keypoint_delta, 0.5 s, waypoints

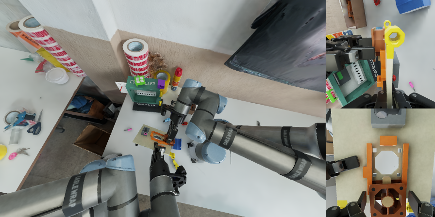R 70 553 53, -29 66 -70, 14 75 65, 73. L 3 517 13, -12 69 71, -30 66 -69, 8. Camera 762, 7 92 38, 100 -7 0

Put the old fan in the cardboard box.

R503502500504527525493468473 L500500499502495506497505496
